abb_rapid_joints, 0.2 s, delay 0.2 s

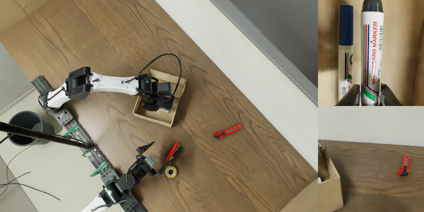R joints -1 1 0 -4 -3 -5, 247 -250 185, 99 4 -11, 4 -100 7, 97. L joints -37 132 108 -54 12 17, 376 -64 56, 3 -27 -96, -82 -56 13, 15. Camera 215 -277 1225, 15 17 -97, 77 -64 0
T_ROB_R: MoveAbsJ [-0.6,1.4,0.2,-4.0,-3.3,-5.0], vmax, fine, tool0;
T_ROB_R: g_MoveTo 97.2;
T_ROB_L: MoveAbsJ [-37.1,131.9,107.6,-54.3,11.9,17.4], vmax, fine, tool0;
T_ROB_L: g_MoveTo 14.6;

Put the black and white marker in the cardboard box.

T_ROB_L: MoveAbsJ [-37.3,132.9,104.9,-50.7,13.0,18.0], vmax, fine, tool0;
T_ROB_L: g_MoveTo 8.6;
